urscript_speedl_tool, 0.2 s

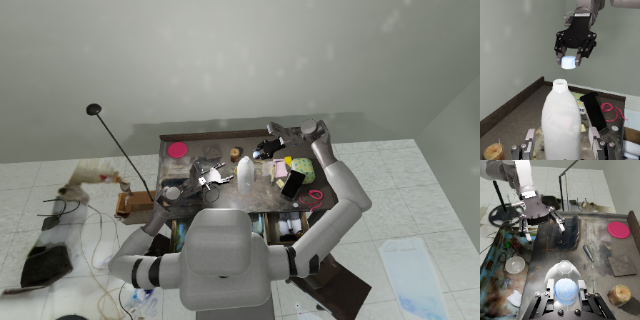R 70 906 596, -84 53 -11, -12 1 99, 30. L -67 963 538, 86 9 50, 51 0 -86, 70. Camera 1270, -1 85 53, 100 1 0

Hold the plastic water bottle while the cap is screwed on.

speedl(in_tool([0.000, -0.001, 0.002, 0.00, 0.00, 0.00]), a=5) # right
rq_move(202) # right
speedl(in_tool([0.000, 0.001, 0.003, 0.00, 0.00, 0.00]), a=5) # left
rq_move(1) # left
